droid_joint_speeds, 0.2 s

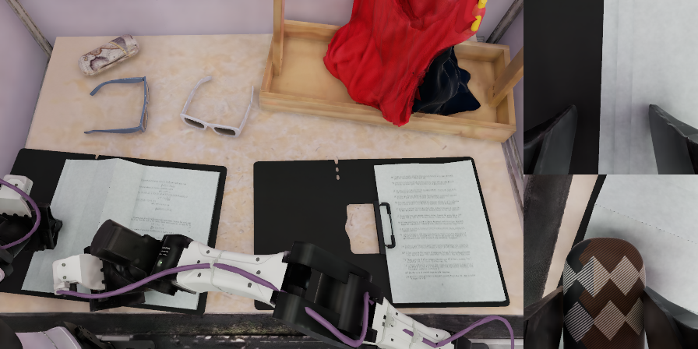R joints 73 138 106 -11 -19 -25, 140 292 41, -12 76 -64, 97 23 10, 59. L joints 46 83 26 8 36 39, 267 468 30, 79 -2 -62, -7 -99 -7, 59. Camera 3 -17 841, 41 3 -91, 1 -100 -3

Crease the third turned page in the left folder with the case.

[0.00, -0.14, 0.01, -0.27, -0.09, 0.00, 0.77, 0.01, 0.01, 0.01, -0.01, 0.01, 0.01, 0.31]
